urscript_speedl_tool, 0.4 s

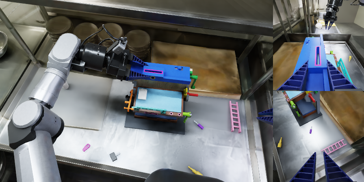R 448 635 272, -50 79 36, 58 0 81, 20. L 39 561 416, 97 20 -14, -14 0 -99, 42. Camera 851, 0 86 51, 100 0 0

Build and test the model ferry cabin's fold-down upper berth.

speedl(in_tool([0.000, 0.000, 0.000, 0.00, 0.00, 0.00]), a=5) # right
rq_move(204) # right
speedl(in_tool([0.002, -0.001, 0.006, 0.02, 0.00, 0.00]), a=5) # left
rq_move(255) # left
